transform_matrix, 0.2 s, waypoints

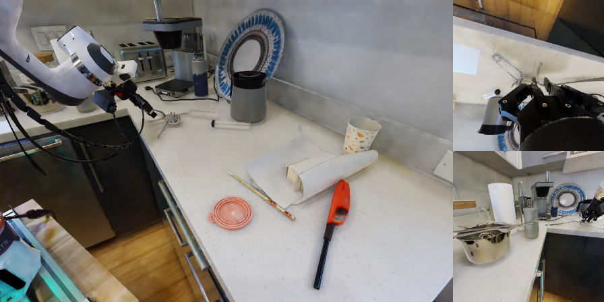R 560 88 54, 52 -12 -85, 23 97 -1, 26. Camera 71 -605 410, 68 47 -56, 56 -83 -2
matrix: -0.826 0.225 0.516 0.560 0.188 0.974 -0.125 0.088 -0.531 -0.006 -0.847 0.054; gripper: 0.026

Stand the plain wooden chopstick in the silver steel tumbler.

matrix: -0.831 0.219 0.511 0.555 0.185 0.976 -0.119 0.089 -0.525 -0.004 -0.851 0.038
